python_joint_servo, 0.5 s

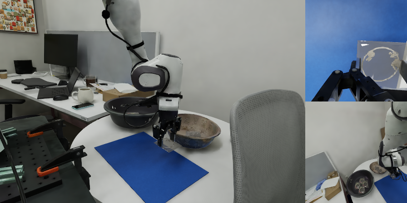R joints 12 49 -16 -116 38 162 55, 557 -79 70, 4 -1 -100, 100 1 4, 64. Camera 82 -538 447, 62 73 -30, 77 -63 5
arm.servo_j([0.210, 0.857, -0.274, -2.028, 0.657, 2.834, 0.961])
arm.gripper.move(0.064)

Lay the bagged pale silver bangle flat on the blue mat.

arm.servo_j([0.029, 0.958, -0.254, -1.933, 0.642, 2.808, 0.820])
arm.gripper.move(0.025)
